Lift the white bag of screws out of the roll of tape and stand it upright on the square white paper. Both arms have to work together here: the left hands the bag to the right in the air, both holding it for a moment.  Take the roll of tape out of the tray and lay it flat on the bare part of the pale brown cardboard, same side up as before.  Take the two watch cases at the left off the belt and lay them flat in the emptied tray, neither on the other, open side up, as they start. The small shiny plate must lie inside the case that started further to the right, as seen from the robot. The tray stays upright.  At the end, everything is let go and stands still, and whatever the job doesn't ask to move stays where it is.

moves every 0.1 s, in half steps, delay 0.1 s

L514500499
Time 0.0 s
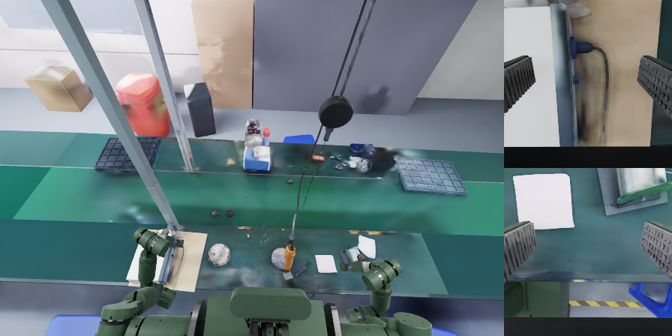C550 R620791338499596529600502497086e627777290 L408787364503596529600499492087e401771310

L530498497497502501500
L563498495496506500500
L592496494496506500500
L607500491495508501500
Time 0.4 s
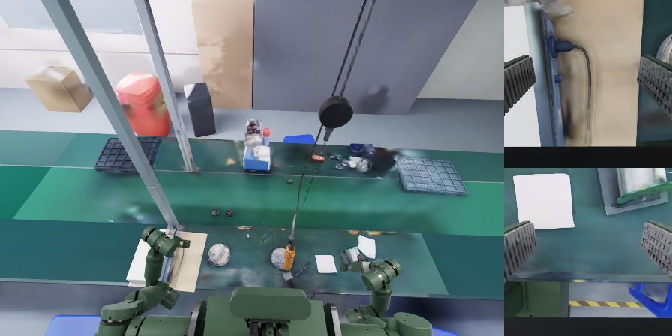C550 R620791338499596529600502497086e627777290 L421787363503596526599500490087e408771312

L616506492493508500500
L617510490493508500500
L617514490493510500500
L607516491492508502500
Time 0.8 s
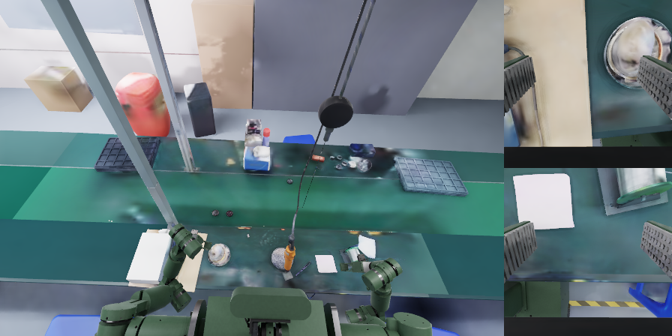C550 R620791338499596529600502497086e627777290 L446789361504598521599500483087e422769314

L601516490494506503500
L569510494497504501500
L540506496497504501500
L520502498
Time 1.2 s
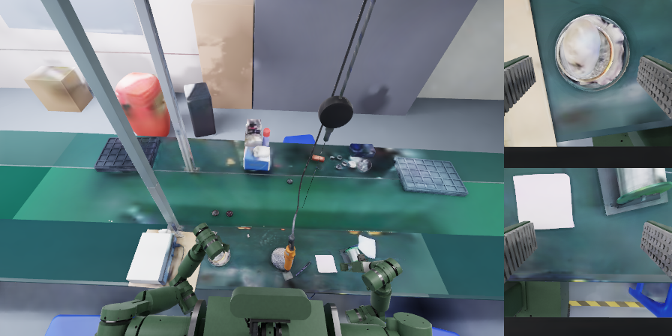C550 R620791338499596529600502497086e627777290 L462792360503599517598501480087e431767313

L505500499
hold
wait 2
L496510507493500500495
L491520511487502502495
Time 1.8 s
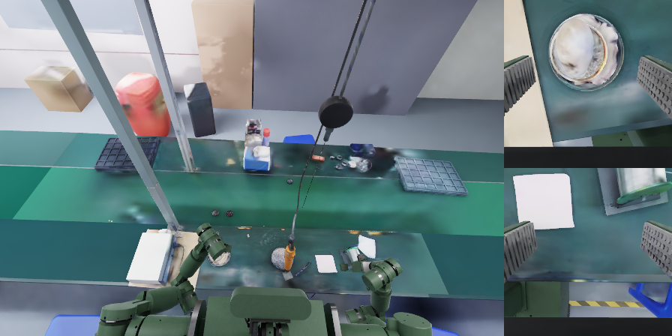C550 R620791338499596529600502497086e627777290 L462793360503599514598500479086e432766314

L484538519482504503489
L481554524476506505489
L486556515484504504489
L494554506495502501490
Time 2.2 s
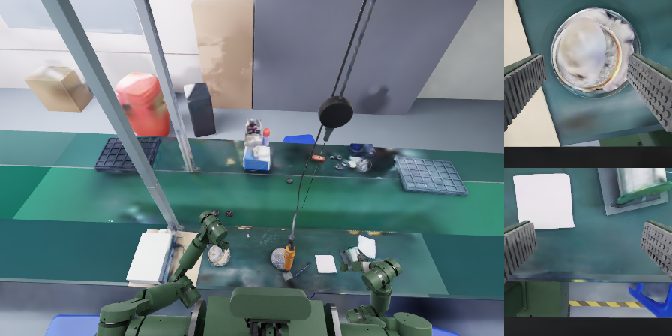C550 R620791338499596529600502497086e627777290 L460803364501600501597500476068e429765316

L498544499497500501495
L498532499
L500516500500500500489
L498502499500502500495
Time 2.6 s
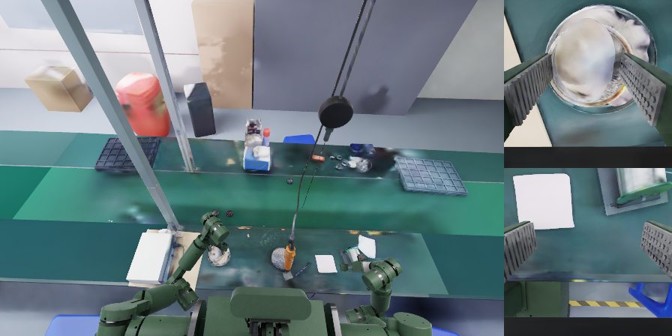C550 R620791338499596529600502497086e627777290 L459810364500600500597500476059e427767315

L500500500500502500489
L500500500500500500489
L500500500500500500495
L500500500500500500489
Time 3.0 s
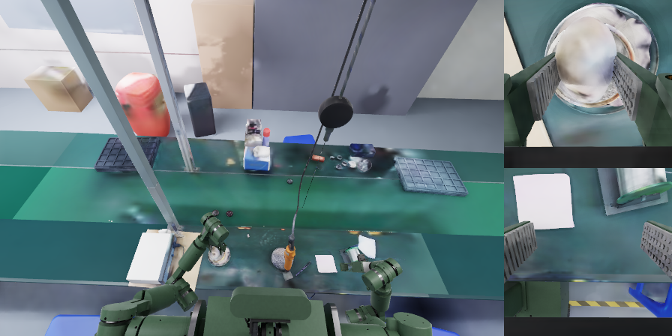C550 R620791338499596529600502497086e627777290 L459810364500600500597500476043e427767315

L500500500500500500489
L500500500500500500489
L500500500500500500495
R487504495502498501500 L500488500500500500495
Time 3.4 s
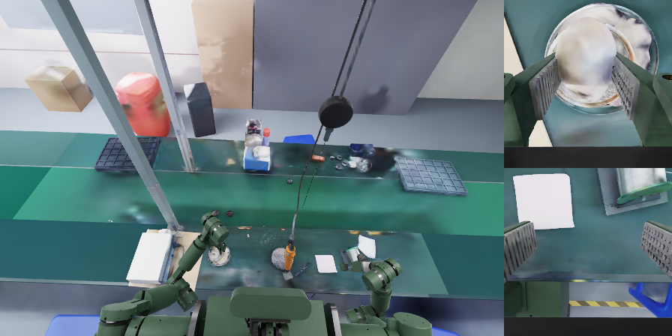C550 R620791338499596529600502497086e626777288 L459810364500600500597500476043e427767315

R473506486503496499500 L500478500500500500495
R445514472505494499500 L502472501500500500505
R418522461507492500500e495518441 L500468500
R406526451507488500500e497516431 L503462499503504499500
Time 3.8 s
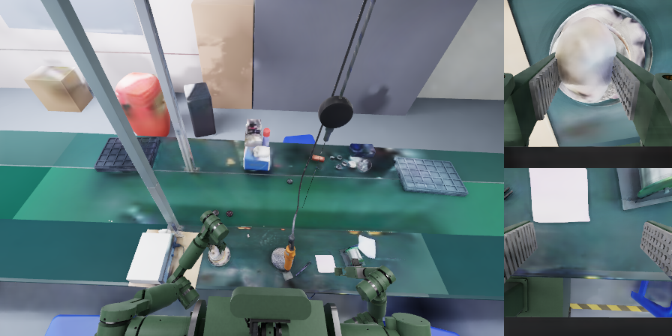C550 R608793333498594533600502501086e624779281 L459805364500600499597500475043e429765317

R400526445510486499500 L505458499503508499500
R392524450512486500500 L521470489500530500500
R388522454514482499500 L535480481500552500500
R388514466518478501500 L544486473500568500500
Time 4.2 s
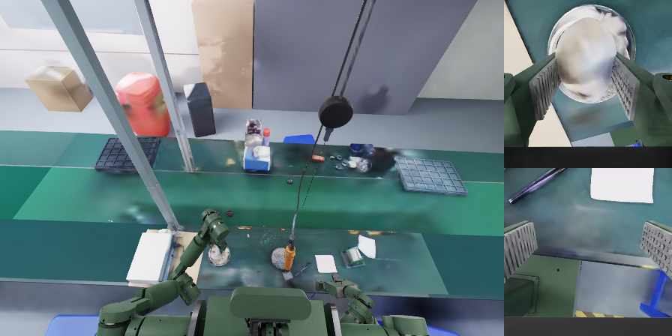C550 R584798324494590542599501513086e623782267 L463798361500600500589500454043e430762320

R387508475523476504500e503502444 L549490468500576500500
R385500486527474505500e514498448 L551494469500578500500
R383494494528470507500 L551496469500580500500
R384488503532468512500 L549496468500578500500
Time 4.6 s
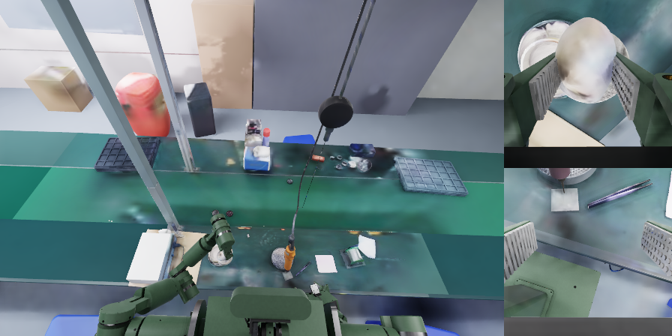C550 R558797321479579558594501533086e627781259 L475796354500600499545499411043e431759323

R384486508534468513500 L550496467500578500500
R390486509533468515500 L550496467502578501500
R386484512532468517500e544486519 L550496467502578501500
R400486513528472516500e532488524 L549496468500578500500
